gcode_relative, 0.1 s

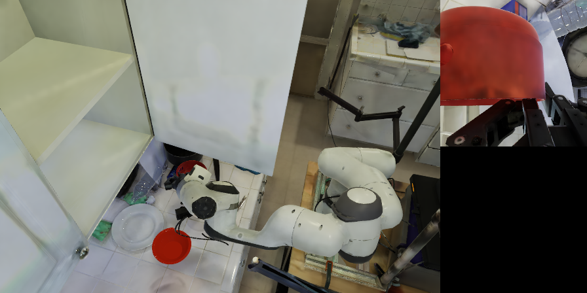R 617 169 227, 57 -61 -55, 76 65 5, 9. Camera 229 827 1214, 21 -64 -74, -95 -31 0

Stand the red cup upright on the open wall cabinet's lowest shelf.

G91 G1 X-1.3 Y17.6 Z16.2 A1.4 B0.4 C0.9 S0.4
